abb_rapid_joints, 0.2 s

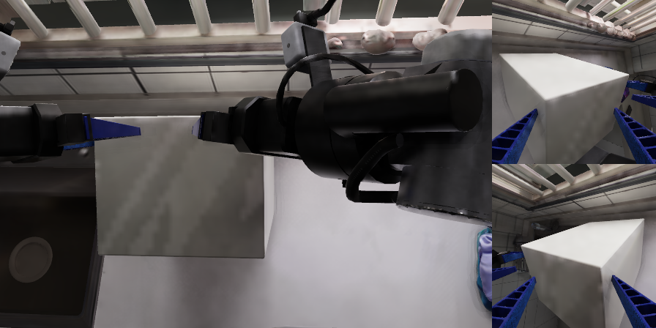R joints -75 -37 27 -119 -72 86 -7, 371 81 378, 37 65 -67, 16 -75 -64, 103. L joints -22 76 21 -110 113 85 59, 369 236 379, 36 -65 -67, -16 -75 64, 103. Camera 149 10 861, 35 11 -93, 4 -99 -10
T_ROB_R: MoveAbsJ [-75.2,-36.5,26.6,-119.1,-71.8,86.4,-7.1], vmax, fine, tool0;
T_ROB_R: g_MoveTo 103.4;
T_ROB_L: MoveAbsJ [-22.4,76.1,20.8,-109.9,113.2,85.1,59.0], vmax, fine, tool0;
T_ROB_L: g_MoveTo 103.4;

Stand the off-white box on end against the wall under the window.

T_ROB_R: MoveAbsJ [-74.9,-35.8,26.5,-118.8,-71.1,85.0,-7.7], vmax, fine, tool0;
T_ROB_L: MoveAbsJ [-23.6,75.3,19.5,-109.3,113.7,84.5,59.4], vmax, fine, tool0;
